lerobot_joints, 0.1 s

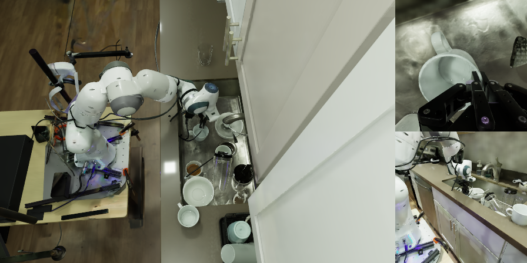R joints 3 32 11 -113 -12 136 40, 562 130 -135, -12 -7 -99, 28 95 -10, 8. Camera 477 -586 1220, 4 45 -89, 100 -8 0
{"j1.pos": 3.3, "j2.pos": 31.6, "j3.pos": 10.6, "j4.pos": -112.6, "j5.pos": -12.1, "j6.pos": 135.9, "j7.pos": 39.7, "grip.pos": 9}

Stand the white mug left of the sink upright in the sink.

{"j1.pos": 4.5, "j2.pos": 34.0, "j3.pos": 10.4, "j4.pos": -109.3, "j5.pos": -13.7, "j6.pos": 136.0, "j7.pos": 40.2, "grip.pos": 0}
